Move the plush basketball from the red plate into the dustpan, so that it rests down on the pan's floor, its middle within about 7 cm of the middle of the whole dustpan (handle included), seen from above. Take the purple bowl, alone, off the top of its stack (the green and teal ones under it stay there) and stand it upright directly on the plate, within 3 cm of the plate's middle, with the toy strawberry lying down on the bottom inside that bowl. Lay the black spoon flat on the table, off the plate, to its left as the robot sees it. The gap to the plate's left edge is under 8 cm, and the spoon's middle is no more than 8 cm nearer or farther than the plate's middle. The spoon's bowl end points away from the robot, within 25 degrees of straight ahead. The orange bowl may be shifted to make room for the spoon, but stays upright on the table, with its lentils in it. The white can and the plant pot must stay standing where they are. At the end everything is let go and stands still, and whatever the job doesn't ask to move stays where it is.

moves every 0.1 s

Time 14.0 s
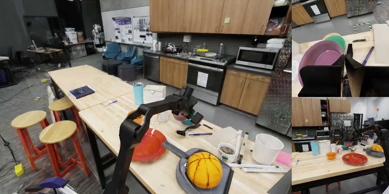C527 R558626432548563561562524426000

R454503461500495500500
R453503462500495499500
R452502463500495500500
R451501465500494500500
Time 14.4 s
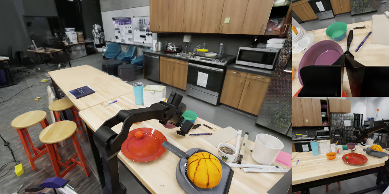C527 R537626415543563565568524431000

R451501465500494500500
R450501465500494500500
R449501465500495500500
R450504466500495500500
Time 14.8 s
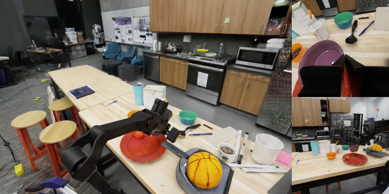C527 R516626401538563568574524437000

R451505467500495500500
R465516476499496501500
R477525485
R490533494
